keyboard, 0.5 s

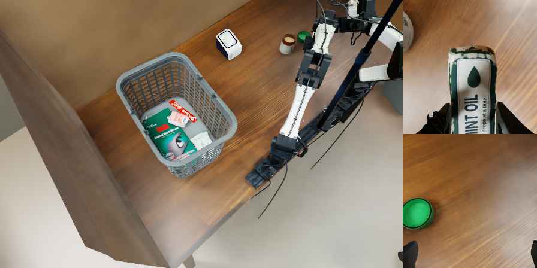R 646 1036 1117, -9 66 74, 99 0 12, 100. L 503 1108 1002, 7 96 28, 95 2 -30, 35. Camera 1194, -1 89 46, 100 1 0

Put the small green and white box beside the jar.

L> d5 f23 w2 e1 x7
